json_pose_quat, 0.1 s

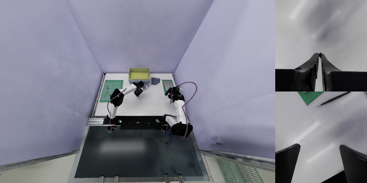R 239 -364 171, 57 -30 -77, -59 -79 -13, 85. L 308 9 55, 14 -18 -97, -70 -71 3, 4. Camera -169 17 954, 52 -1 -85, -1 -100 1
{"right": {"position": [0.239, -0.364, 0.171], "rotation": [0.050, 0.885, -0.317, 0.339], "gripper": 0.085}, "left": {"position": [0.308, 0.009, 0.055], "rotation": [0.057, 0.920, -0.376, 0.100], "gripper": 0.004}}

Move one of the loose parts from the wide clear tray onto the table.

{"right": {"rotation": [0.050, 0.884, -0.317, 0.339]}, "left": {"position": [0.315, -0.001, 0.046], "rotation": [0.039, 0.927, -0.358, 0.107], "gripper": 0.001}}
